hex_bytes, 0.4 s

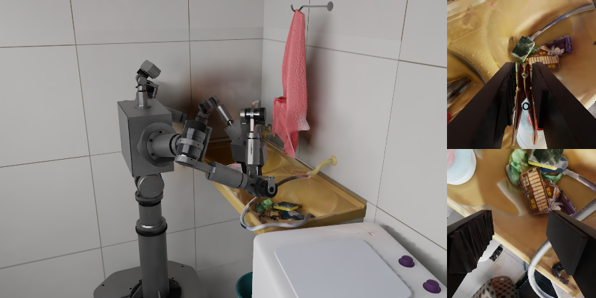R 124 681 1538, 15 97 21, 88 -3 -48, 57. L 127 652 1737, 55 80 -23, -25 -10 -96, 16. Camera 795, 0 34 94, 100 0 0

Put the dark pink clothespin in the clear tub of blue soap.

8008008008008008003806249EA75A7F380380DFFF
